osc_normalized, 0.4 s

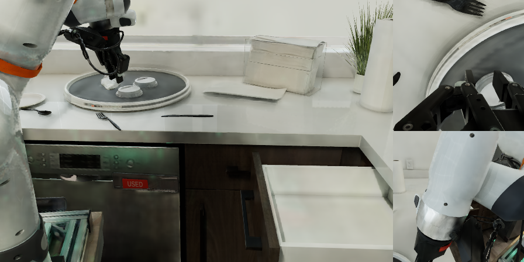R 644 -125 354, 25 -7 -97, 71 69 13, 27. Camera -494 -238 667, 91 -11 -40, -12 -99 0

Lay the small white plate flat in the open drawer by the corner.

[0.098, 0.335, -0.082, 0.256, -0.136, 0.101, 0.33]
